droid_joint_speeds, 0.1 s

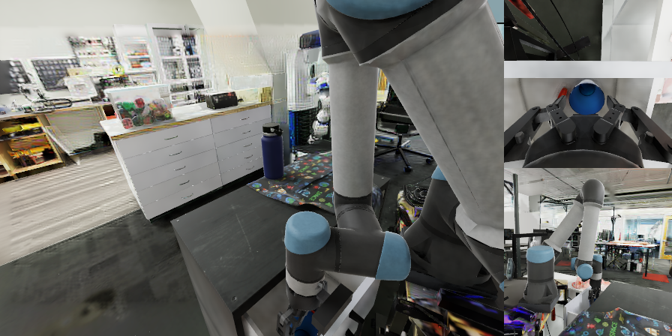R joints -165 -55 151 -186 -90 -142, 257 210 -103, 0 1 -100, 39 92 1, 85. Camera 185 485 448, 47 -77 -44, -87 -48 -9

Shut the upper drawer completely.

[0.10, -0.93, 0.00, 0.92, -0.02, 0.10, 0.00]
